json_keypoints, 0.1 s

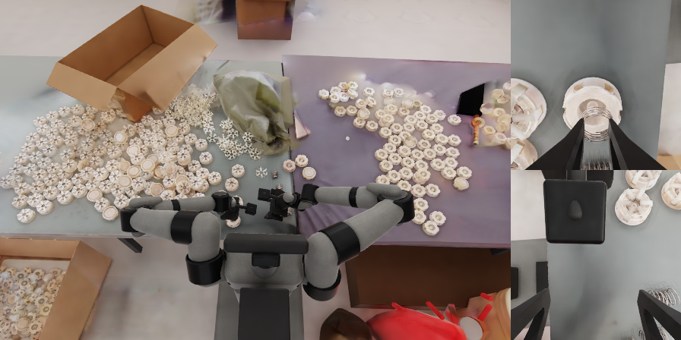R 296 -19 141, 5 57 -82, 100 -9 0, 74. L 293 127 56, -3 -10 -100, -100 9 2, 20. Camera -188 19 1233, 52 1 -85, 3 -100 0
{"right": {"points": [290.2, -87.3, 239.7, 249.4, -15.1, 141.1, 342.6, -23.3, 141.0]}, "left": {"points": [295.7, 138.5, 175.0, 272.8, 128.8, 55.9, 312.6, 125.4, 55.2]}}

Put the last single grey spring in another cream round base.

{"right": {"points": [286.9, -88.4, 241.0, 245.4, -16.3, 142.6, 339.1, -23.7, 142.5]}, "left": {"points": [295.6, 138.9, 173.1, 277.7, 129.4, 53.7, 310.8, 126.5, 53.6]}}
